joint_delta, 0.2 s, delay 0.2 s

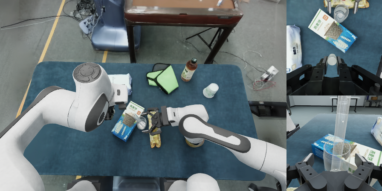R joints 89 -79 -118 -153 -24 151 -142, 356 -54 87, -9 93 -37, 100 9 -1, 85. L joints 1 -23 -24 -146 -11 124 25, 379 85 257, 1 1 -100, -100 -8 -1, 19. Camera 174 -60 918, 38 0 -92, 0 -100 0

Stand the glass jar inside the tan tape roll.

R503484498508504498489501 L499507502504496498504482
